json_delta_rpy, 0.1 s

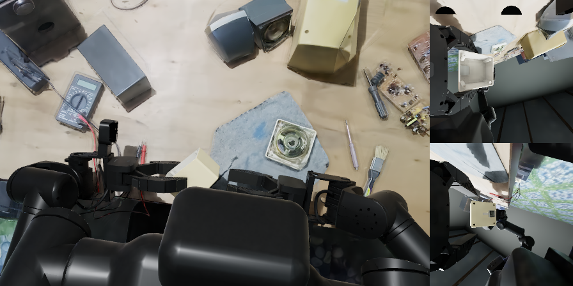R 183 18 133, 5 100 0, -37 2 93, 108. L 182 76 129, 8 -100 4, -39 0 92, 93. Camera 97 16 1103, 17 2 -99, 14 -99 0

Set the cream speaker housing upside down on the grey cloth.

{"right": {"position": {"x": 0.3, "y": -4.7, "z": 1.0}, "rotation": {"roll": 0.0, "pitch": -0.2, "yaw": -0.5}}, "left": {"position": {"x": 0.5, "y": -2.9, "z": -2.2}, "rotation": {"roll": 1.6, "pitch": -1.8, "yaw": -1.3}, "grip": 0.60}}
